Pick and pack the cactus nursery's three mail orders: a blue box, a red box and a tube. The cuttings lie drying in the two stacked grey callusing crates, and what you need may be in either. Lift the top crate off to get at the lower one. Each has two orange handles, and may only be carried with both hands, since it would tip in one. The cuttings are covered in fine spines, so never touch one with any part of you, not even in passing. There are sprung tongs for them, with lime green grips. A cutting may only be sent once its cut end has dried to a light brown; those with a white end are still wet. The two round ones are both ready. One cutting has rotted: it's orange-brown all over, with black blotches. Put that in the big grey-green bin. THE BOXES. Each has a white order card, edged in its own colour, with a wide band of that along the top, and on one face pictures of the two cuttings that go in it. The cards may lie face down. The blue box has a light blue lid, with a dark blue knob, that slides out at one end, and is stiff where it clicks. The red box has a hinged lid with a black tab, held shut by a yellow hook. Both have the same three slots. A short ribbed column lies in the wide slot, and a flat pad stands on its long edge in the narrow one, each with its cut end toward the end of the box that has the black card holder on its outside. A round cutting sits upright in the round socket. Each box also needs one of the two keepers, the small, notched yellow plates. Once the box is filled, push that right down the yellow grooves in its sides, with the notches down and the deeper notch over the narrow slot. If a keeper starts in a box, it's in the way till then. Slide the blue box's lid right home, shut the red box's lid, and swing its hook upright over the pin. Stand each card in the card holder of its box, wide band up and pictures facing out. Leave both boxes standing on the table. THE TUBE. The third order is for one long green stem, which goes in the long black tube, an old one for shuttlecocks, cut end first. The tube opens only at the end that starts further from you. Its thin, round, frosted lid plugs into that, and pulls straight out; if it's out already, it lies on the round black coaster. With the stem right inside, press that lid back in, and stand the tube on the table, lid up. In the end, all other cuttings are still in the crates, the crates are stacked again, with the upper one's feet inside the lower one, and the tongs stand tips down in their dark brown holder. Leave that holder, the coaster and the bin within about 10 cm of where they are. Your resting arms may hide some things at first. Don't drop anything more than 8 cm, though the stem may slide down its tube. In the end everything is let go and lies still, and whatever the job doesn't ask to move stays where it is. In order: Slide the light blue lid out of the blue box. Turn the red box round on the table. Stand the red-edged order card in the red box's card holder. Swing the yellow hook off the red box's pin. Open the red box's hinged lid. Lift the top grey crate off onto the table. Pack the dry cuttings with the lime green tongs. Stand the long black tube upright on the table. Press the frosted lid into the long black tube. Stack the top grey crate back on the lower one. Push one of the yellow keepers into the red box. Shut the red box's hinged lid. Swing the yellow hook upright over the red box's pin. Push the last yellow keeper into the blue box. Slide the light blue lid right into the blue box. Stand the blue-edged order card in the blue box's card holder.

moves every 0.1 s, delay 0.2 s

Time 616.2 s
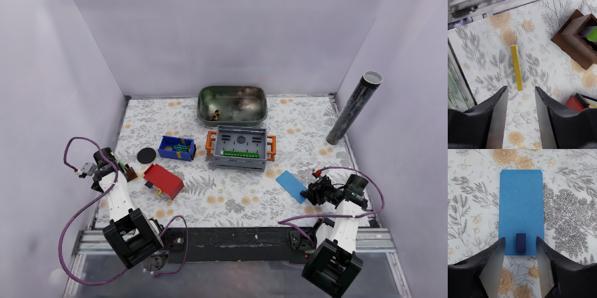C557 R578729348445553565577501564040 L389722342446584511523502597034

L492514493499491501500
L495513492498494500500
L497512491497496500500
L498511490497497500500
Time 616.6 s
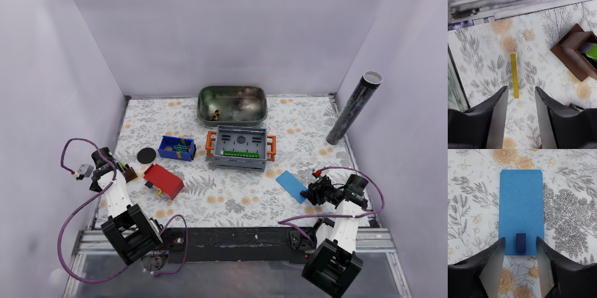C557 R578729348445553565577501564040 L387722343445583509516500599034

L499512490496497500500
L499512490496497500500
L499510491497498500500
L499507494
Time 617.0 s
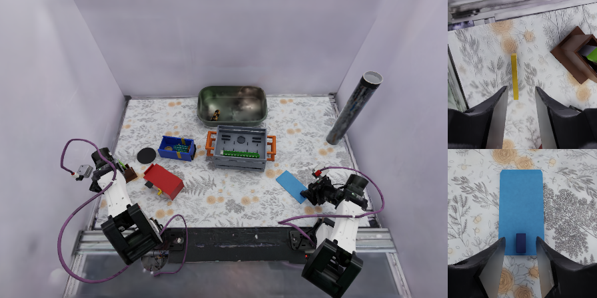C557 R578729348445553565577501564040 L387723342444583508515501599034

L499503497
hold
hold
hold
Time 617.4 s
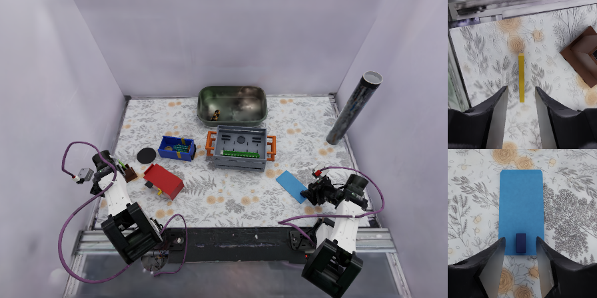C557 R578729348445553565577501564040 L387725340444583505513502599034

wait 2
L500509500
L499517500500500499500
L499522500
L497518501500499500500
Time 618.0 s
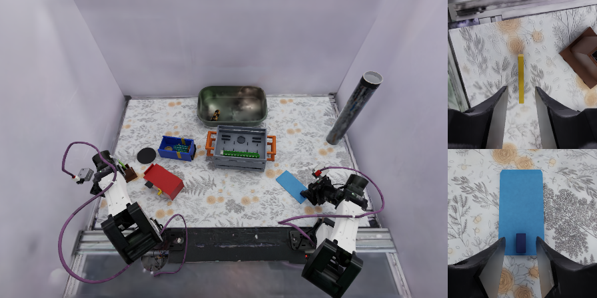C557 R578729348445553565577501564040 L387727340444583505513502599034

L497514503
L497511504
L497510503
L498510502
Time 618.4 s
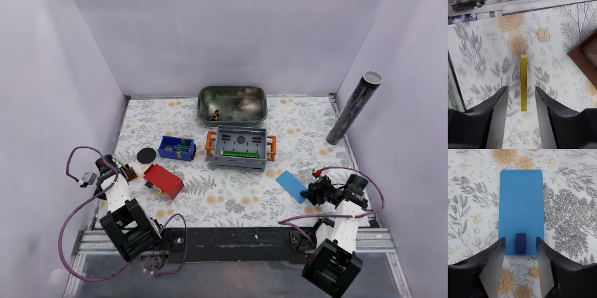C557 R578729348445553565577501564040 L387732339445583504512503599034

L498507502
L498507502
L498508502
L499508501
